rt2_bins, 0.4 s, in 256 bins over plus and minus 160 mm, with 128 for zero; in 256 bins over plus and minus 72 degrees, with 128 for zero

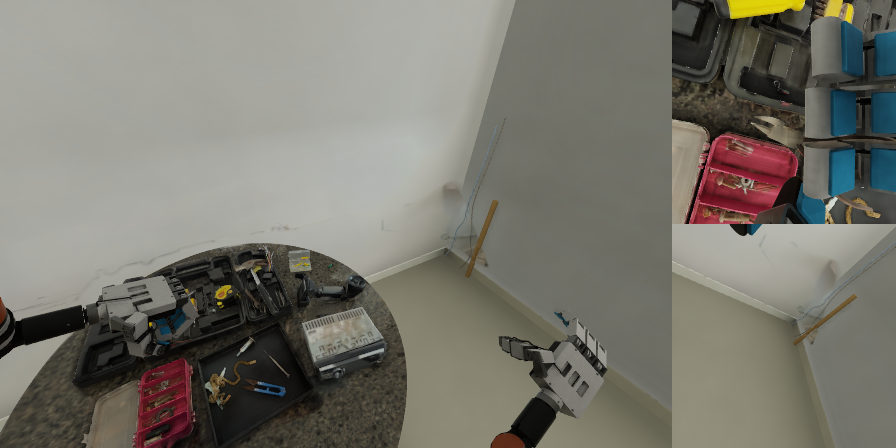R 561 -508 45, 70 11 -71, -12 99 3, 142, tips -102 -34 149, -164 -200 127, -135 -219 125, -105 -237 123. L 506 391 116, -11 16 -98, 95 -27 -15, 0, tips -98 79 126, -75 76 98, -50 91 95, -25 105 86. Base. Camera 122 -1 709, 83 0 -55, 0 -100 0

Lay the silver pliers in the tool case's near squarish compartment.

0 128 128 128 128 128 128 1 128 128 128 128 128 128 128 128 128 128 128 128 131 202 117 129 129 142 255 128 128 128 128 128 128 128 128 128 128 128 128 128 128 128
